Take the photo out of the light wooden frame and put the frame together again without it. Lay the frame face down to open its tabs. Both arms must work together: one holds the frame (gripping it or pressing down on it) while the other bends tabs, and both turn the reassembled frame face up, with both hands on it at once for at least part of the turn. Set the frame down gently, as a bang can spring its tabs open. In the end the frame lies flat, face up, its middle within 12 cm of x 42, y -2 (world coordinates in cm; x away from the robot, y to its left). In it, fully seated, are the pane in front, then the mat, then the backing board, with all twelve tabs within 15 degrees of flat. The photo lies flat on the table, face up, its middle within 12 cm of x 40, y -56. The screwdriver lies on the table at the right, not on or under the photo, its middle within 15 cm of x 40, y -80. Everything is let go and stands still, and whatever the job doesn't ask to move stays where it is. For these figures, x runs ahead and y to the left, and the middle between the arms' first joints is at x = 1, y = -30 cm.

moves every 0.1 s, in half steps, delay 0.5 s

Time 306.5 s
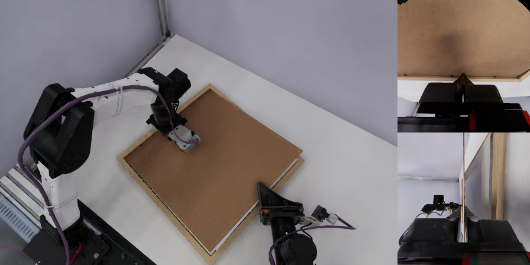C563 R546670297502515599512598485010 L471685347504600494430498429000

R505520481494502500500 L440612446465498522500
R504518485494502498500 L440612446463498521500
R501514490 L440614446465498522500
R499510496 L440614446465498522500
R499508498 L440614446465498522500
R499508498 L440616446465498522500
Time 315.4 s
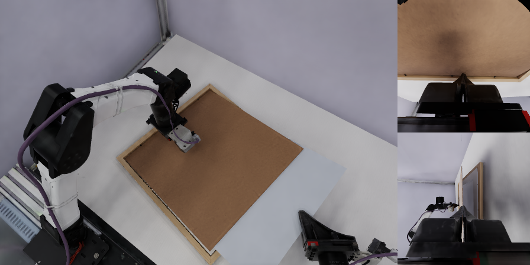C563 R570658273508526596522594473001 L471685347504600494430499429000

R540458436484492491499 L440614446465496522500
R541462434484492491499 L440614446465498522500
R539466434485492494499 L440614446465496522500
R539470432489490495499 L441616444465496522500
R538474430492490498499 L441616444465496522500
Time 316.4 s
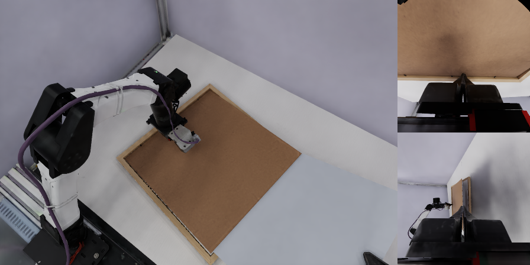C563 R594641249513538592533586460001 L471686347504600493430498429000

R508476465495490505499 L441618444465496522500
R499484473496492505499 L441618444465498522500
R501468473493490496499 L441618444465498522500
R506448471489488489499 L441620444465498522500
R508448477491490487499 L441620444465496522500
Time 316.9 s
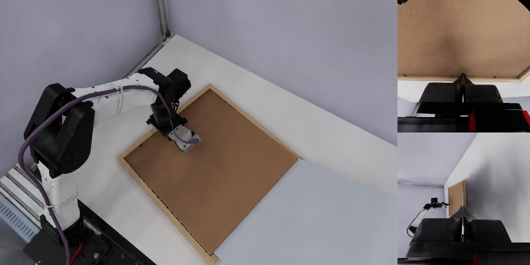C563 R602636241514541590535583457001 L471686347504600493430498429000

R500468485494490490499 L441620444465496522500
R486500492496492499499 L441620444465496522500
R487508494497494503499 L441622444465498522500
R493502496 L441622444465498522500
R497500497 L441622444465498522500
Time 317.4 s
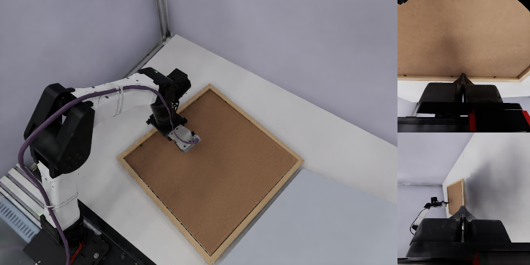C563 R606629236514545588538580453001 L471686347504600493430498429000

L439622444465496522500
R500496500 L441622444465496522500
R500492500 L439622444465496522500
R501492502 L441622444465498522500
R499492502 L441622444465498522500
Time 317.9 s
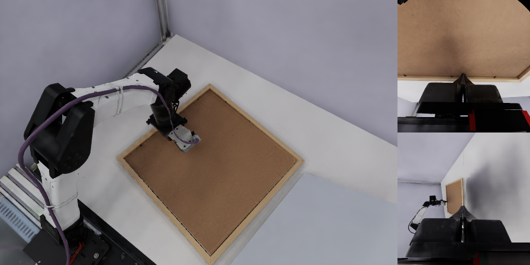C563 R604629235512547587539579452001 L471686347504600493430498429000

R499494502 L441622444465498522500
R498496501 L439622444465496522500
R498496501 L441622444465496522500
R499496502 L441622444465496522500
L441622444465498522500
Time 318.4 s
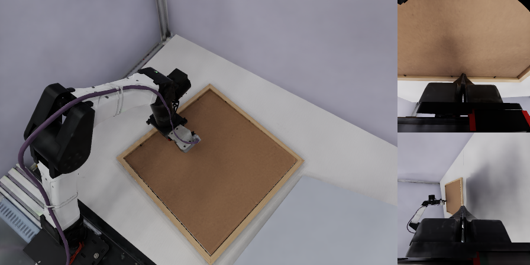C563 R605629235512548587540578452001 L471686347504600493430498429000

L441622444465498522500
L441622444465498522500
L439622444465496522500
L441620444465496522500
L441620444465496522500
L441620444465498522500
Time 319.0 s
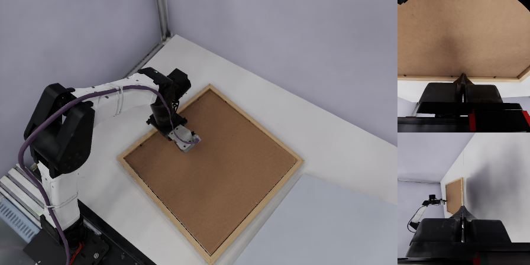C563 R604629235511547588540579453001 L471686347504600493430498429000

L441620444465498522500
L441622444465498522500
L441620444465496522500
L441620444465496522500
L441620444465496522500
L441620444465498522500
L441620444465498522500
L441620444465498522500
L441622444465496522500
L441620444465496522500
L441620444465498522500
L500500500500500500500
hold
L499504498
L494514492
L494512492495500503500
L491510494
L491508494495500503500
L491506494
L494504492495500503500
L494502492495500503500
L494500492
L493498494
L493498494
L493496494
R495470505508498492499 L496488491492502500500
R492440508515498483499 L497482489488506499500
R489424509520496479499 L498478485486508498500
R480394511527496468499 L505456483488508497500
R475374514533496463499 L511432482491506495500
R474368513533496461499 L511432482495492495514
R475372514533496463499 L509438482498480493506
R480392513527496470499 L504452476498472493505
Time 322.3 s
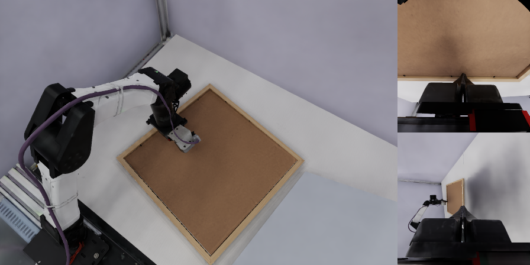C563 R605625236513543589542579456001 L470685346503600492429496429000

R481404518524498467499 L503450474500462494500
R482408520521502462499 L504448470502454492500
R481420526517508455499 L501448467502446492505
R482430528512516449499 L503448468504442493505
R492446529508524446499 L504450472505440491505
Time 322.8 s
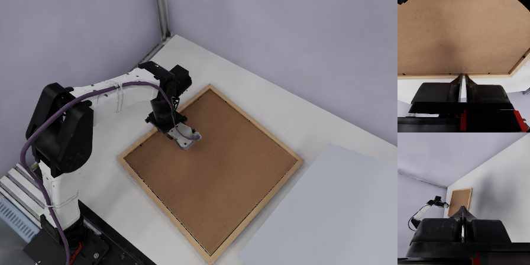C563 R602603238519522596560575471001 L470682344502599488435492424003

R503460528506530448499 L505452472506440491500
R512472526504534449499 L505454474506440491500
R520478524502536447499 L506454477506440491500
R523478521503538445499 L506454479508440492500
R524476519503540443499 L504454478508440494500
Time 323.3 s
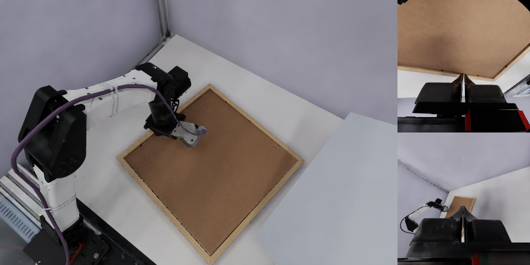C563 R597588243522508597576561478001 L468679338503599488458490410005

R522476517503540443499 L502454478510440494506
R521476516506542441499 L501454480510438494506
R522480512501542442499 L499456481510438494506
R520486510497544443499 L500456484510438494500
R521490506488546447499 L500456484512438495500
